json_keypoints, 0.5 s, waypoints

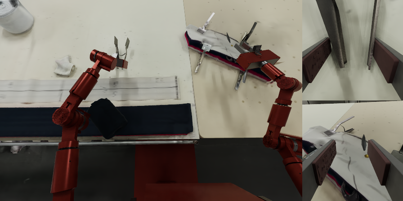R 743 -361 144, 92 22 -32, 22 -97 -5, 41. L 701 347 8, 45 -8 -89, -19 -98 -1, 53. Camera 234 136 716, 30 0 -95, 1 -100 0
{"right": {"points": [632.3, -387.6, 182.0, 736.2, -331.1, 145.2, 749.5, -390.9, 142.1]}, "left": {"points": [647.1, 357.4, 114.9, 693.9, 311.8, 8.0, 708.0, 382.9, 8.4]}}

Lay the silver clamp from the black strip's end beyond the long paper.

{"right": {"points": [632.3, -387.6, 182.0, 736.2, -330.9, 145.2, 749.6, -391.1, 142.1]}, "left": {"points": [647.3, 357.9, 112.5, 697.5, 329.4, 5.6, 704.9, 366.6, 5.9]}}
